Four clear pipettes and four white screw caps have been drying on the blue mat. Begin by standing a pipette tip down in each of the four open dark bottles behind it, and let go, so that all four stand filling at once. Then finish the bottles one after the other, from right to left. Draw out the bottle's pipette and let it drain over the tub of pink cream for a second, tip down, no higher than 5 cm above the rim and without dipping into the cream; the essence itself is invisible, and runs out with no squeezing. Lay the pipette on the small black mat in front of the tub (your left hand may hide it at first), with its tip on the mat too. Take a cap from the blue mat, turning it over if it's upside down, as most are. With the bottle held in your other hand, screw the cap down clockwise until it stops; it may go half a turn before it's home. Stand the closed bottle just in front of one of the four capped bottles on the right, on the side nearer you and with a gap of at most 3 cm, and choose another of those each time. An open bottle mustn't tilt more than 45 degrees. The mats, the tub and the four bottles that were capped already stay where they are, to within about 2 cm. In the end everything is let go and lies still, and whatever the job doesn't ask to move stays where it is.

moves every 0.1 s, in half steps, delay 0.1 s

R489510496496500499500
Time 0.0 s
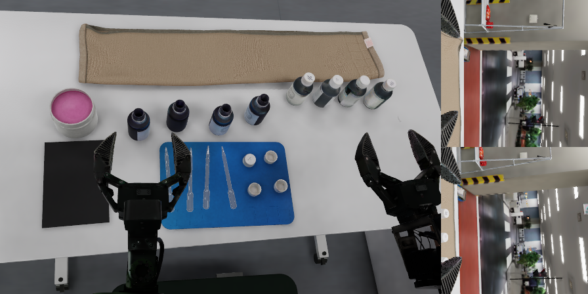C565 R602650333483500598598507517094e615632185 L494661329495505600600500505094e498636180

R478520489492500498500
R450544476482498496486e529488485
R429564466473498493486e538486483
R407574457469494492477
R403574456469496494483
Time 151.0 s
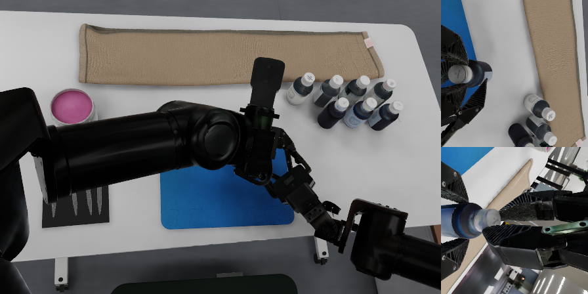C565 R550692342448516584570453553048e641629251 L551682334527586543594486470027e460597274

R505500503 L491500502527590548490e530448534
R504500503 L489502502527588548490
L489502502527590548490
L488502500527592548490
L488500500529590549490
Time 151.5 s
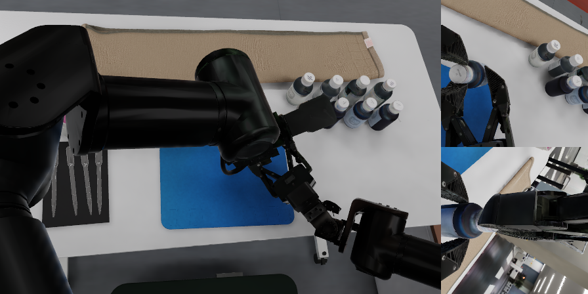C565 R551692343448516584571453552048e641629251 L551682335528586543536532412027e469583284

L486500499529590551490e533436519
L486502499529590549490e534436515
L488502500528588546490
R496500497 L488502500525586548490
R496500497 L485500503526584546490
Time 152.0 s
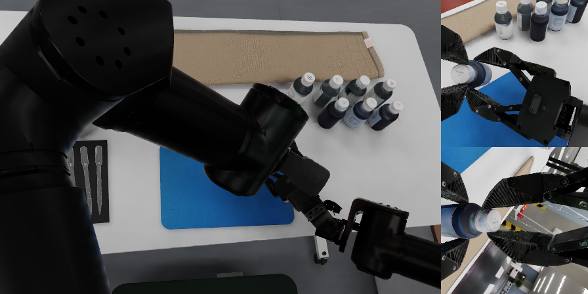C565 R551692343449516584571453552048e641629251 L551683334527586543447550432027e478567288

L485500503520560533490e518470502
L485498505514536523490e492496498
L487500504504512509515
L487500504502500502515
L487494502500498500512
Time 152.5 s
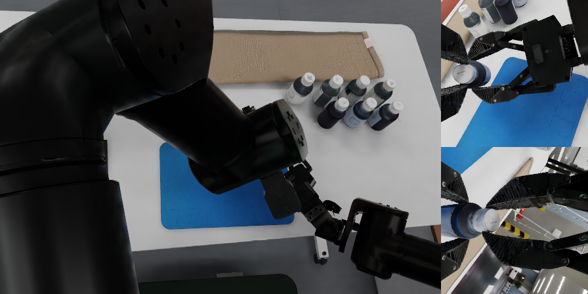C565 R551692343448516584571453553048e641629251 L551683334526586543416542466032e483559289

L491486494500500500505e467508493
L488472487e455500491
L488466479
L493468484
L493472495
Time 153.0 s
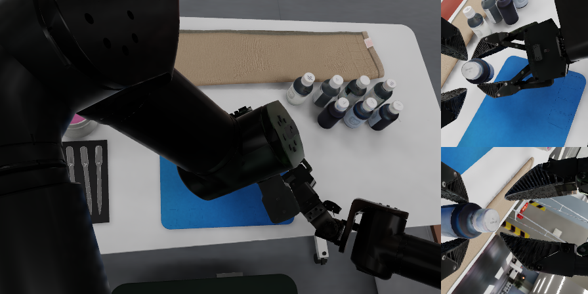C565 R551692343448516584571453553048e641629251 L548678331526587543416542466040e477559287

L494486499e483498495
L496494501e486506497
hold
hold
hold
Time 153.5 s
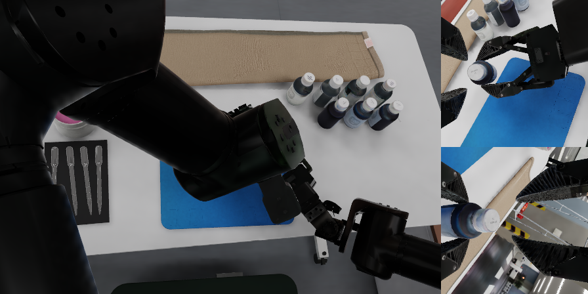C565 R551692343448516584571453553048e641629251 L547675331526586543416542466040e474557286

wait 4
R509502506497508504490 L498492498
R516504511495516507490 L497486493
R531508520491530513490 L495476493
R546510527488540518490 L492472490
R553514531486546522490 L492470490
R557518532484550521490 L492470490e476488489
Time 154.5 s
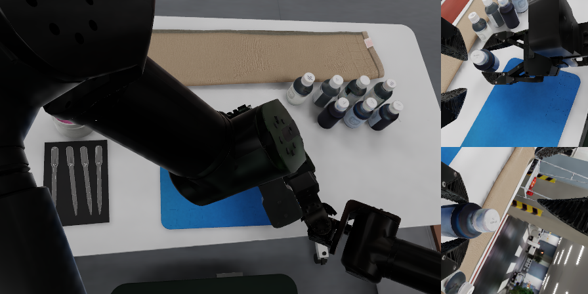C565 R560693349469518594587465535048e637632248 L546671328526587543416542466040e472555285

R553516533486550522490 L493474493e478492489
R553514533486548522490 L495480495
R555514533485550524490 L498488498
R556512536485550524490e444516497 L498494502
R552514535486550522490
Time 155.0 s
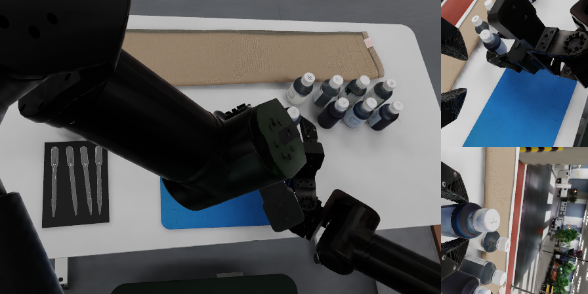C565 R576697357510529595599487494048e626637247 L545667326526586543416542466040e468552283

R556514536486550522490
R545516531488542520490
R538512532491534516490
R521514518495520507490
R506512511500508502490
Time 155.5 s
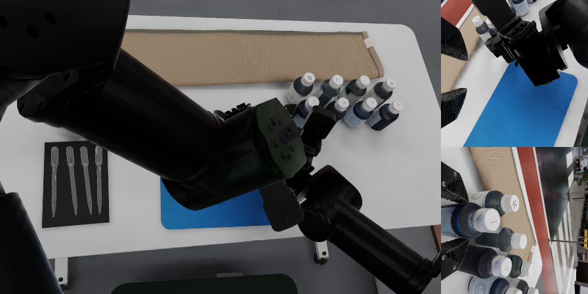C565 R588702364537543582591500459048e613638250 L545666327526586543416542466040e468552283

R499510504e496492518
R500504502e507492518
R501500506
R501500504
R502500502500500500514
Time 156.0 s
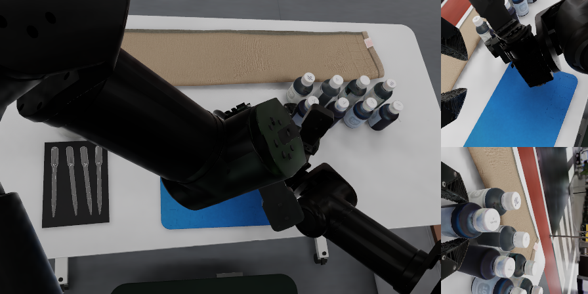C565 R588704365539544581590501456048e611637253 L545666327526586543416542466040e468552283

R500500500500500500513
R500498500500498498511
R500498500500498498505e508496510
Re506496509
R499496504
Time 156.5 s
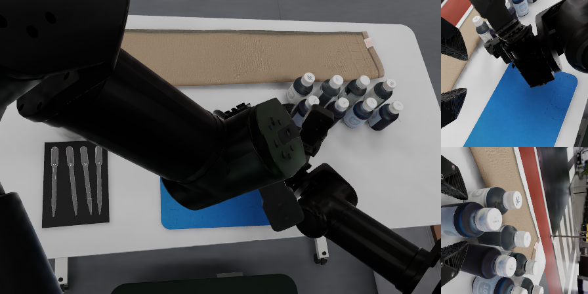C565 R588704365539544581590500457059e612636254 L545666327526586543416542466040e468552283

hold
hold
hold
hold
hold
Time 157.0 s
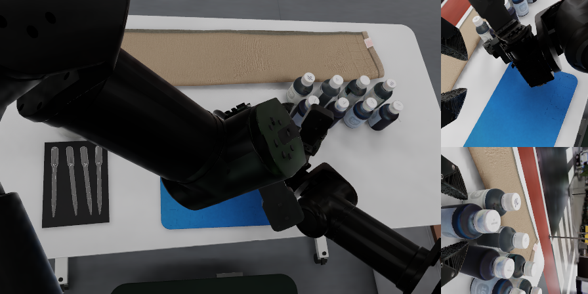C565 R588704365538544581590500457060e612636254 L545666327526586543416542466040e468552283

hold
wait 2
R497494493
R493488484
R480476466
R473466450
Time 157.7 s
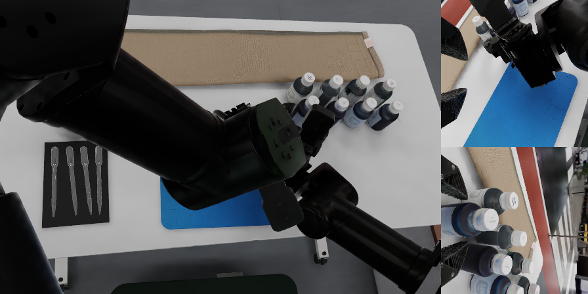C565 R588701363540543581590500456060e614636253 L545666327526586543416542466040e468552283

R471458439
R474452434
R484460446
R491470462
R498486481
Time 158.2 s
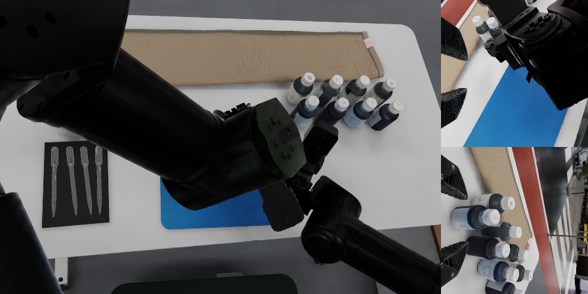C565 R583691350539543581590500456060e622637247 L545666327526586543416542466040e468552283

R497496493
hold
hold
hold
hold
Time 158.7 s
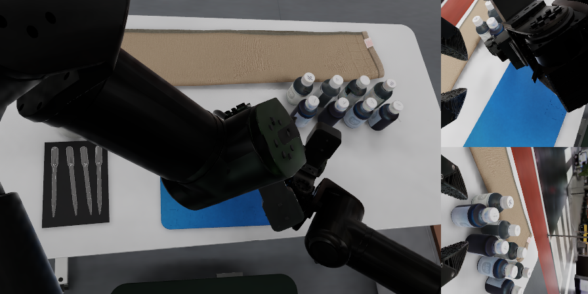C565 R583689348539543581590500457060e624637246 L545666327526586543416542466040e468552283

hold
hold
hold
hold
hold
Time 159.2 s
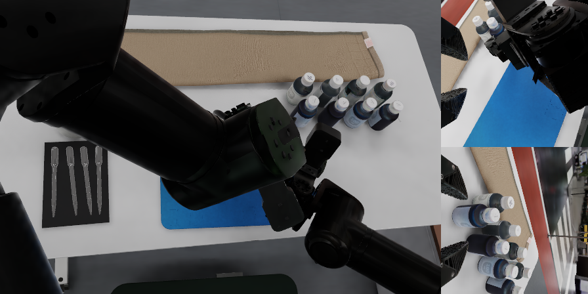C565 R583689348539543581590500457060e624637246 L545666327526586543416542466040e468552283

hold
hold
hold
hold
hold
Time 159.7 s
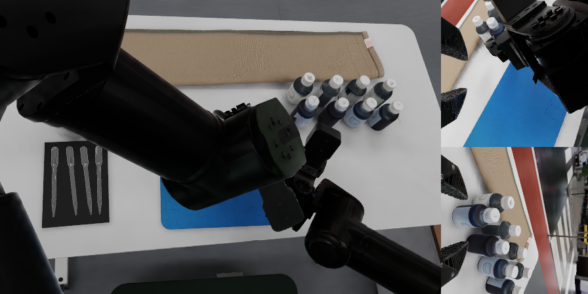C565 R583689348539543581590500457060e624637246 L545666327526586543416542466040e468552283

done
